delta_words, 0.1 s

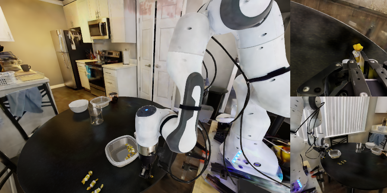R 16 555 353, 2 100 0, -39 0 -92, 13. Camera 578, 0 41 91, 100 0 0

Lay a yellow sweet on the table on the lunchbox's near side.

R left 4 up 7 near 2 cw 1 tipleft 1 close 13
